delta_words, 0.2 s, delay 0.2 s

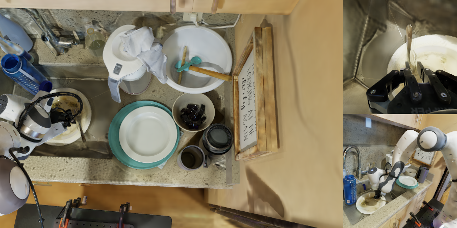R -417 1192 294, 34 94 6, -87 33 -37, 23. Camera 1276, 1 96 27, 100 -1 0

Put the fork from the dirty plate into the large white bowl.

R left 1 down 3 away 2 tipaway 0 open 1
